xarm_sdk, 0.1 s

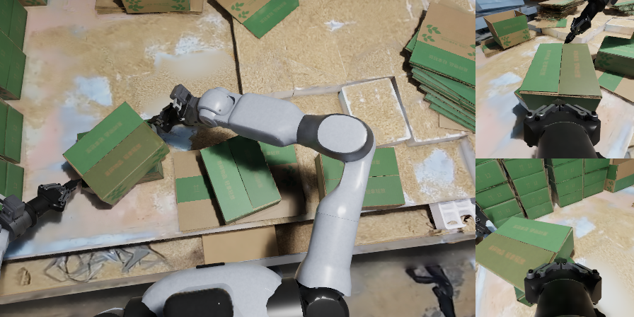R 566 165 181, 23 74 -63, 89 -42 -16, 0. L 404 381 181, 58 -50 -64, -70 -71 -9, 0. Camera 112 -58 1208, 28 -4 -96, -13 -99 0
right.set_servo_cartesian([565.9, 164.6, 181.2, -165.5, -49.1, 53.9])
right.set_gripper_position(0)
left.set_servo_cartesian([403.8, 380.9, 181.1, -172.4, -49.8, -50.6])
left.set_gripper_position(0)

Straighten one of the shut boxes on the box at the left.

right.set_servo_cartesian([558.6, 170.9, 182.2, -165.5, -49.2, 54.2])
left.set_servo_cartesian([404.5, 375.6, 182.8, -172.6, -49.9, -50.5])
